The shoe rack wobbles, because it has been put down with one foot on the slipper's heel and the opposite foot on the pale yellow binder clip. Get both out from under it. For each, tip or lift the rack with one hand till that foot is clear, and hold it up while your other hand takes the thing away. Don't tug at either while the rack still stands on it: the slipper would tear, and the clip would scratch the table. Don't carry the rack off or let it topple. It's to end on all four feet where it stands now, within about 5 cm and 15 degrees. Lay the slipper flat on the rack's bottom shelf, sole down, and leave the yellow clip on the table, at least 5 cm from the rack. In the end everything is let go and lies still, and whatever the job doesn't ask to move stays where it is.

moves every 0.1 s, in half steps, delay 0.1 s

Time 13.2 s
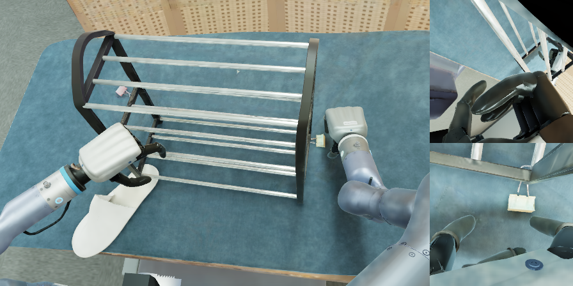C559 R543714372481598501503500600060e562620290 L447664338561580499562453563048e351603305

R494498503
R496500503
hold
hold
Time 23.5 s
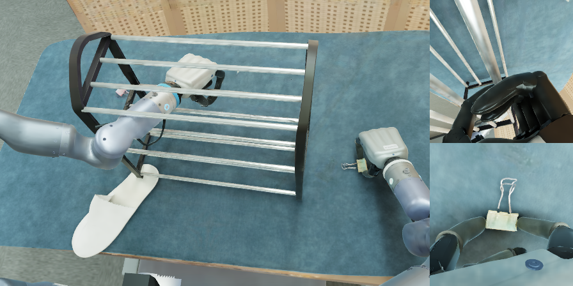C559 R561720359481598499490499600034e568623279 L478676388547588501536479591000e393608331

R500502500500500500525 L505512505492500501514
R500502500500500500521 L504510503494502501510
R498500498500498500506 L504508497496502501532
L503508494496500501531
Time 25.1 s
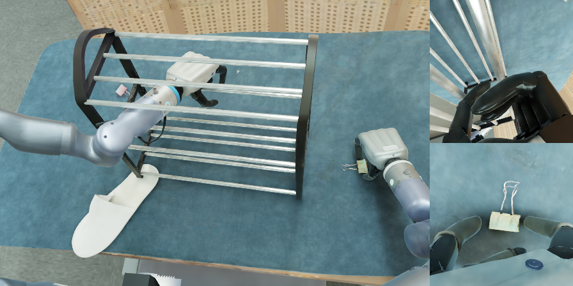C559 R561718358481598498489500599047e569621278 L477674389549587504536476590035e393608331

R471478451508496503500 L485462490521500491500
R463490434511494505500 L484468488519500491500
R481490462509498505500 L489482491511500494500
R481490460506496503500 L483492476508504497500
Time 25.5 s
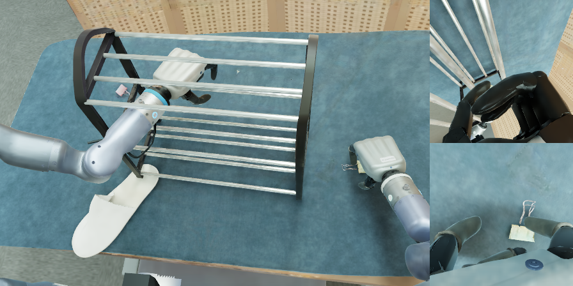C559 R556713349480598503485494599047e572618272 L475667387554583517534460585035e386612329

R471488447508494503500 L474490459506508497500
R463490434511492505500 L466490454506508497500
R478494459506496503500 L476490475506504499500
R479492461506496501496 L475496467504506499500
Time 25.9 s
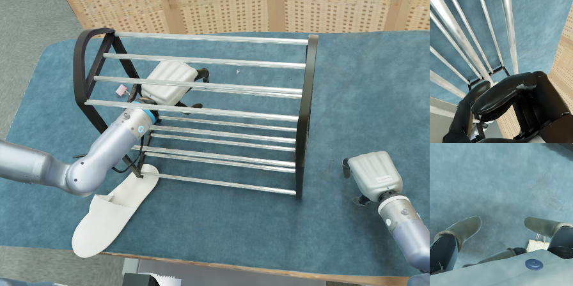C559 R550711339478597508481487597047e574618265 L470665380556581517538456582035e379613326

R469488450510494503500 L467496450502510498500
R463490434511492505500 L458500439500512500500
R474494459506494503500 L473500463500506500500
R467494468506494503500 L475500461502508500500
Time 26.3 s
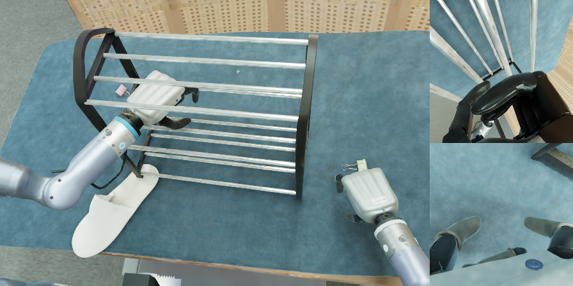C559 R545709330476596513477481595047e575620259 L465665370558580514543455579035e371612322

R457490465508494503500 L469498446502512500500
R446492455509492505500 L459500437500512500500
R466494472506494503500 L475500461500508500500
R459496483506494503500 L473500461502508500500
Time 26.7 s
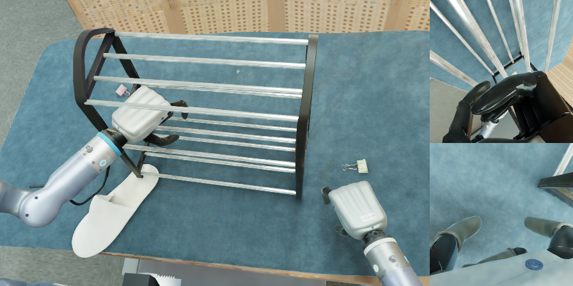C559 R537707323473595517473475593047e574623255 L459664360559580510548455575035e363610317

R442496488508492503500 L467498448502512500500
R425496484509490507500 L459502437500514500500
R454496490505494505500 L475500461500510502500
R453496496504496503500 L471504464500508502500
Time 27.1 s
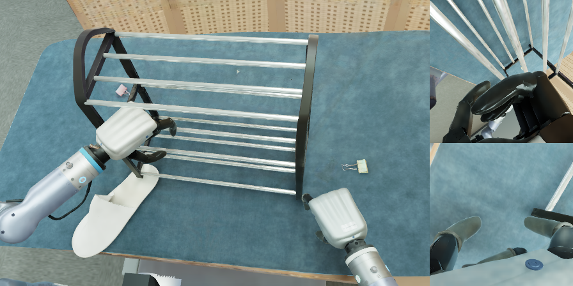C559 R526706320470593521468470590047e573627254 L453664350560580506554454571035e356607311

R440498502 L461502453500512500500
R422496502504496503500 L450508446500512502500
R456498502 L468506470503506504500
R457500510 L459510481499502504500
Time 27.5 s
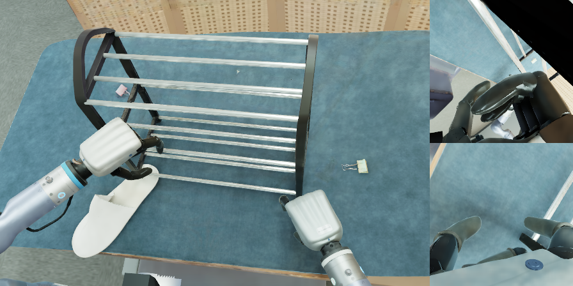C559 R514705320469592523465466588047e571632254 L446665341560580501559455567035e351603305

R444500520 L443512479495502505500
R426496522 L429518479495500509500
R442498532498502502500 L431518483495498509500
R451502541496504503500 L429520485495496509500
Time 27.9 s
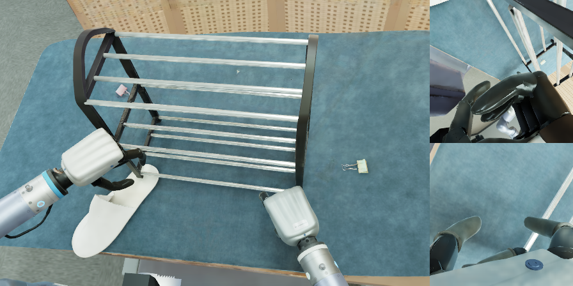C559 R503705324470592523465466588047e568637255 L435668337558582497561459568035e349597300

R458504546498506502500 L428522488495496509500
R469502528 L451514493497498504500
R478502533498504500500 L451514493495498507500
R480504547496508499500 L442518490493496507500
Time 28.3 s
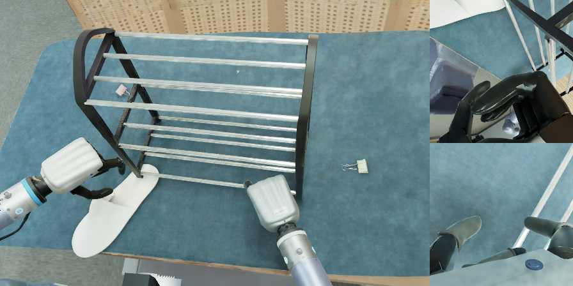C559 R496706331470592523468467589047e563642258 L424672335554584495562465571035e347593296

R473502554496508503500 L428526488491496511500
R480502533 L453516492495498507500
R489502522 L453518494495498507500
R490502519498502500500 L444524491491496509500
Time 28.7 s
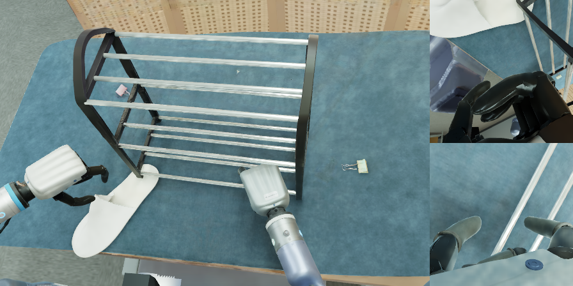C559 R493707339471593523472469591047e560646262 L413676333550586491562472573035e347589294

R491500521 L430532489490496513500
R492500513500502500500 L455520492493498507500
R497502506 L455520492493498509500
L446524491491496509500
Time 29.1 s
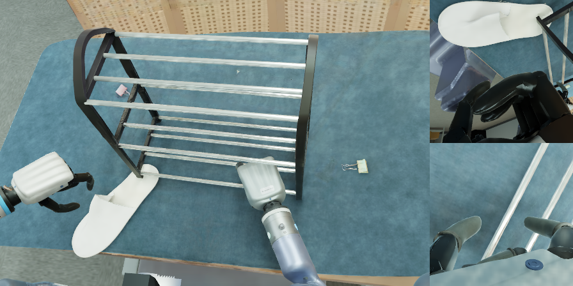C559 R491707342472593523472469591047e559647264 L402681331545588487562480576035e347588293

L432534491490496513500
L455524492493498509500
L461520493493498507500
L460520491493498507500
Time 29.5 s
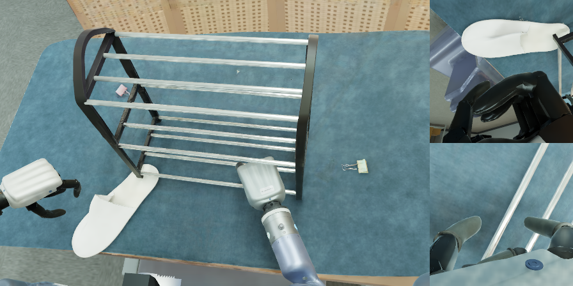C559 R491707342472593523472469591047e559647264 L391686330539590482561489579035e347588292

L461520493493498507500
L471516492493498505500
L475514493495498505500
L483510496
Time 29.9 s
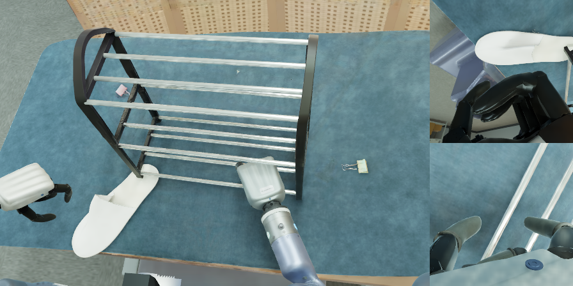C559 R491707342471593523473469591047e558647264 L384689328535591479560495580035e347588292

L485508496498500502500
L487508496496500503500
L487508496
L488508498498500502500
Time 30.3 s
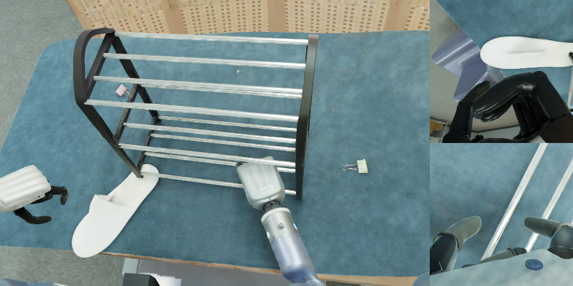C559 R491707342471593523473469591047e558647264 L381691328534591477560498580035e347588293

L489508495498498502500
L491506495
L494504497
hold
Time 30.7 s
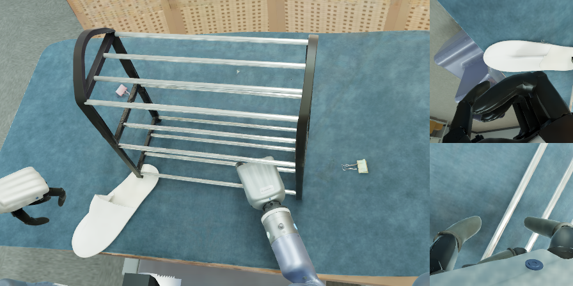C559 R491707342471593523473469591047e558647264 L379692328533592477559499581035e347589293

hold
hold
R495514511 L494522497496500503500
R493530521 L485542496493500505500
R489534522 L479554495491498507500
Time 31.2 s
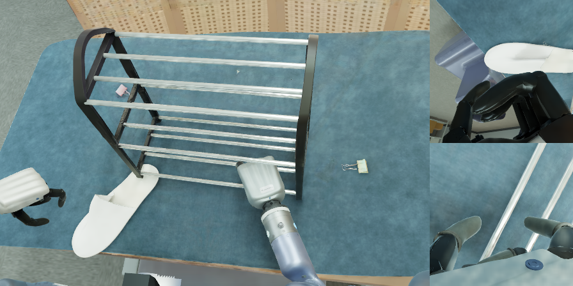C559 R491709344471593523473469591047e557648265 L378694327532592475559501581035e346591293

R486534518500500500500 L480554499493498507500
R488528514 L482554498495498505500
R489524510 L483552496495498505500
R493516505 L487548496495498505500
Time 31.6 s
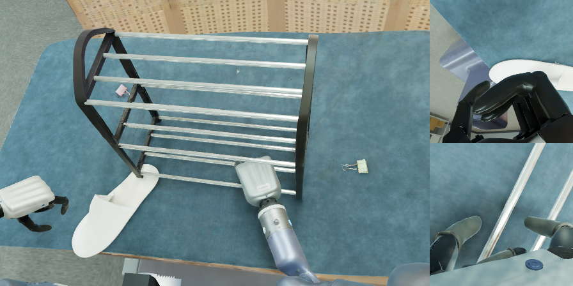C559 R489716347471593523474469592047e552651268 L374705327528592472558507581035e346598295

R494510501 L492542497
R496504501500500500460 L497536496
R498502498500500500460 L501534496
R500500498500500498481 L502530498
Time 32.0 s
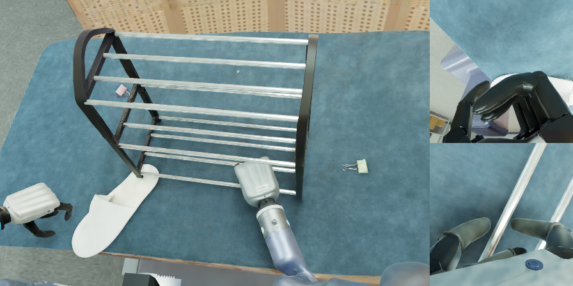C559 R489718348471593523474470592012e551653268 L372713326527592470557510581035e346605295

L502526500
R498492500498498502500 L502518502
R498488502496498503500 L502514502
R501484504494500501500 L500506502
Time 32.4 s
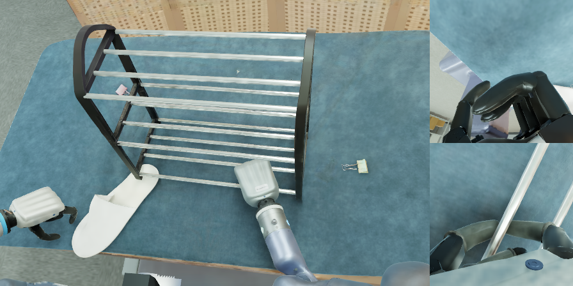C559 R488718348471593521473471592000e551652269 L373718326527592470557510581035e346609295

R501484504492500501500
R500488502494500501500e510484515
R500488502494500501500e510484517
R500486502492500501500
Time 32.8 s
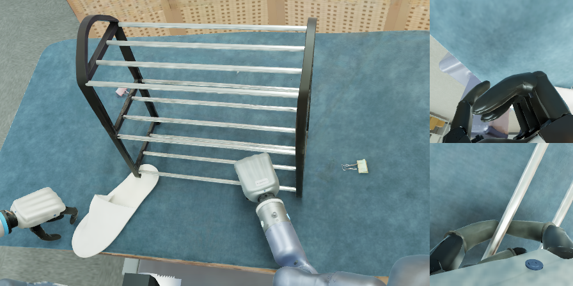C559 R488715348470594517474475593000e554649270 L373718326527592470557510581035e346610295

R501490504
R501490504496500501500
R500490502494500501500
R500490502
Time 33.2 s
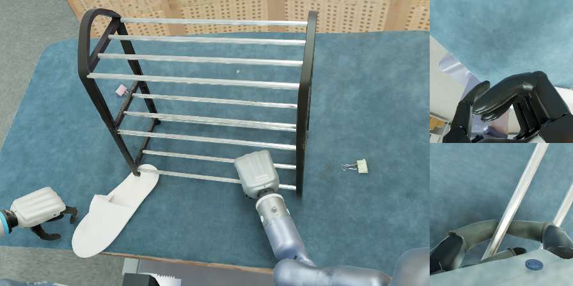C559 R489713348470594512474479594000e555647272 L373718326527592470557510581035e346610295

R500496502
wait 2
L500502500
L500504500
L500506500
L500508500
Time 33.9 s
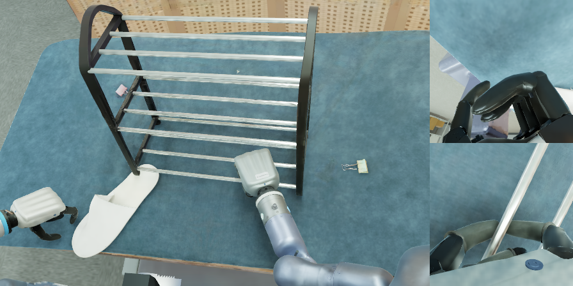C559 R489713349469594511474480595000e556646272 L373718326527592470557510581035e346610295

L502508500
L502506500
L502506500
L502506500
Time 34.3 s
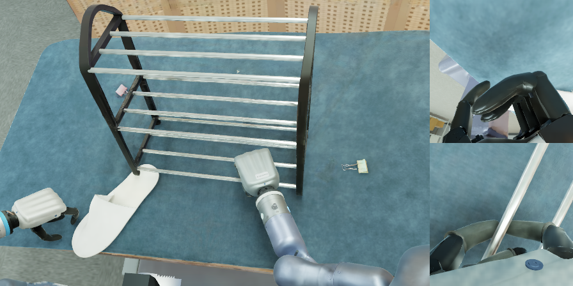C559 R489713349469594511474480595000e556646272 L373720326526592470557510581035e346611295

L502506500
L502506500
L505504495498502500500
L511500492
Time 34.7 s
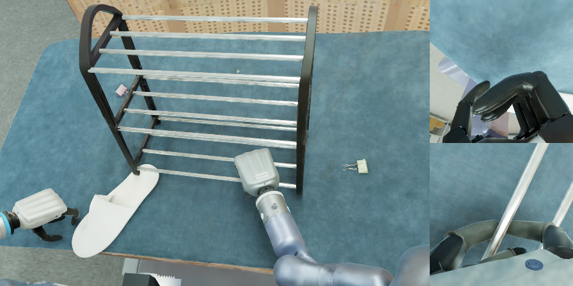C559 R489713349469594511474480595000e556646272 L373721326526592470557510581035e346612295

L513498490
L513498490500502500500
L511500490
L511500490500502500500
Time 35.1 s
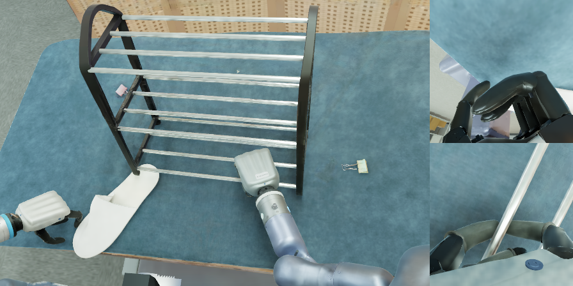C559 R489713349469594511474480595000e556646272 L375721324526592469558511580035e346611295

L507500493
L507500493
L509500491500502500500
L511500488
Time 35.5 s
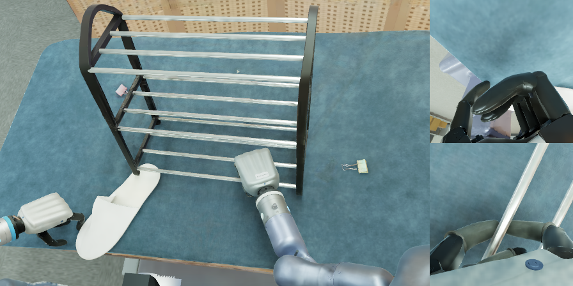C559 R489713349469594511474480595000e556646272 L377721323525592469559511580036e346611294

L511500488500502500500
L508500487
L509500489500502500500
L509500489
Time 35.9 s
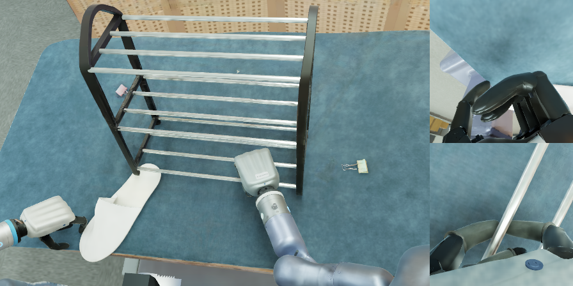C559 R489713349469594511474480595000e556646272 L379720320525592469560510579036e345611294

L511500488500504500500
L510500487
L510500487
L509502489
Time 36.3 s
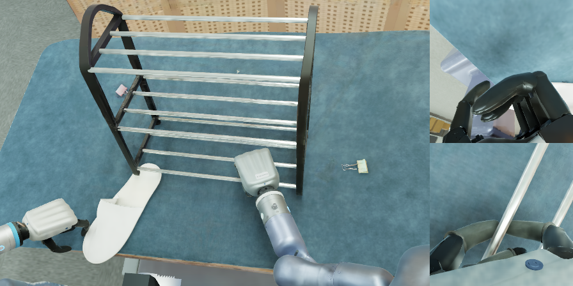C559 R489713349469594511474480595000e556646272 L381720318524592469562510578036e345611293

L509502491498502498500
L511500490
L513500490
L515500488500504500500
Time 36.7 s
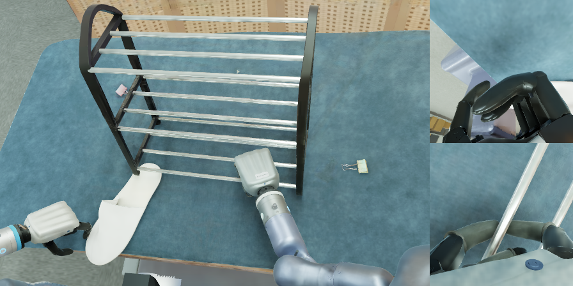C559 R489713349469594511474480595000e556646272 L383720317525592468562510577036e345610293

L513502488
L513502488
L511502488
L511502488498502500500
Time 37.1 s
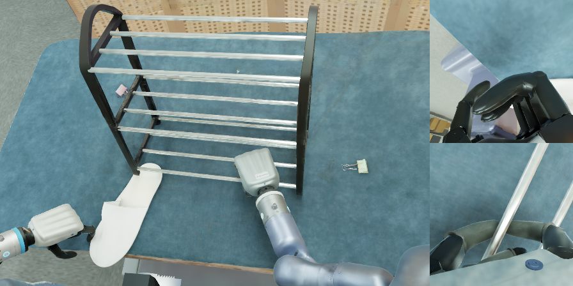C559 R489713349469594511474480595000e556646272 L385720315524592468564510576036e345610293

L511502488
L511502488
L513500488500504500500
L500500500500500500500
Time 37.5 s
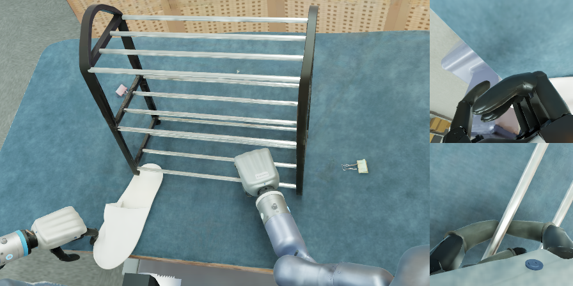C559 R489713349469594511474480595000e556646272 L388720313524592468565510576036e345610292

L500500500
hold
hold
hold
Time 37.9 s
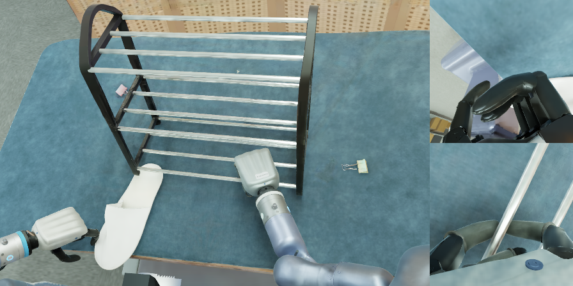C559 R489713349469594511474480595000e556646272 L388720313524592468564510576036e345610292

hold
L517500488500504500500
L531498478500506500500
L552498469498508498500
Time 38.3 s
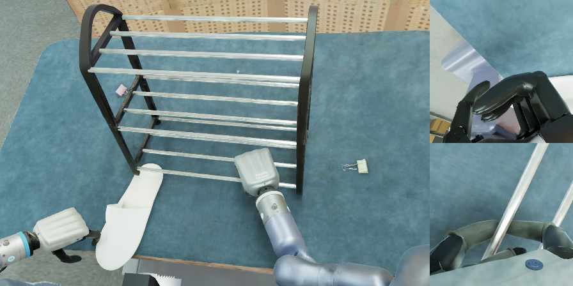C559 R489713349469594511474480595000e556646272 L390720311523592468566510575036e345610292

L560500468498508500500
L545500476498506500500
L549502477498506498500
L560502480500508500500
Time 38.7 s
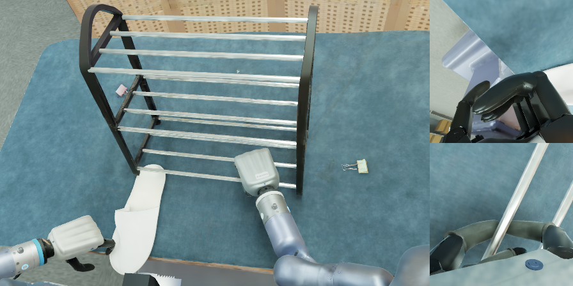C559 R489713349469594511474480595000e556646272 L400720307520592467570510571036e345611292

L561502476496508499500
L560502482496506499500
L567502489498508498500
L563502490498508498500
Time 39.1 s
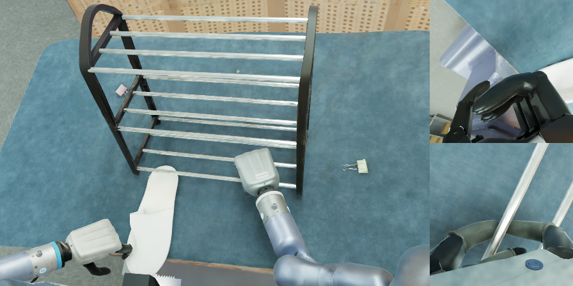C559 R489713349469594511474480595000e556646272 L411720304518592466574510567036e345614292

L562502494498508498500
L570502499498508498500
L565502501498508498500
L563502504496508499500
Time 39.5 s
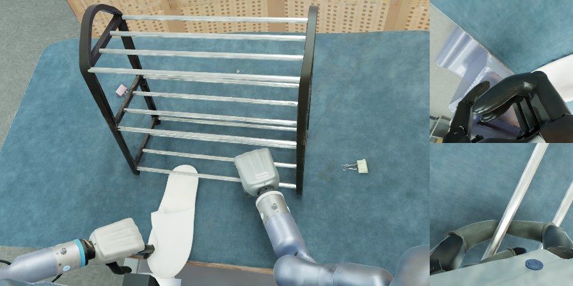C559 R489713349469594511474480595000e556646272 L424720304517592465578509562036e347620294

L566502511496508501500
L555502507496506501500
L547502506496506499500
L546502512498506498500
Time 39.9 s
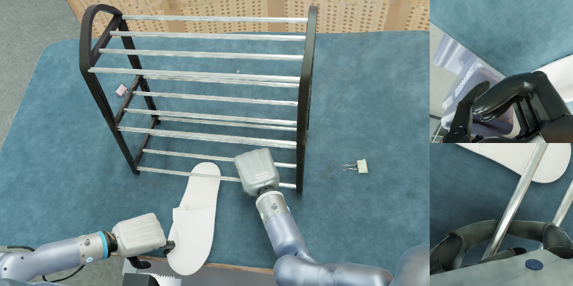C559 R489713349469594511474480595000e556646272 L436720306515592464581510558036e351624299

L526480513501506496505
L499456510503504492505
L487448524508504483507
L489452538513506476507
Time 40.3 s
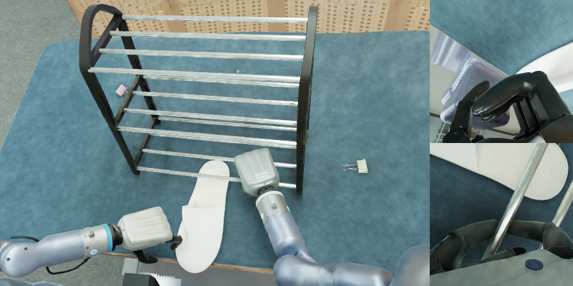C559 R489713349469594511474480595000e556646272 L440714309520591463582505556037e353622302

L486460548521510475509
L491460552523510473507
L494470549521508473508
L498478543517508476507
